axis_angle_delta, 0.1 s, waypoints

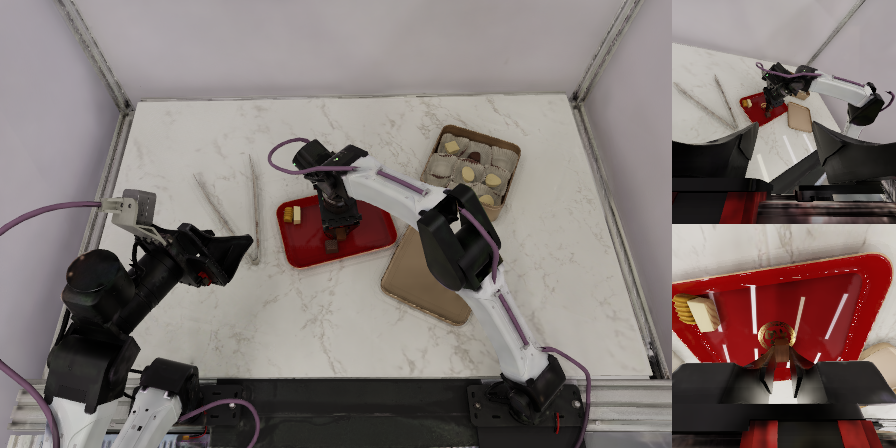R 360 26 22, 28 3 -96, 16 -99 2, 20. L 183 194 312, 85 -51 -13, -38 -78 50, 87. Camera -169 7 955, 50 3 -86, 0 -100 -3

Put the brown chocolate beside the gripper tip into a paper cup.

right position: 0.5 0.0 5.3; rotation: 0.69 -0.72 -0.05 6.2; gripper: 0.4
left position: -0.1 0.0 0.0; rotation: -0.83 0.12 -0.55 0.3
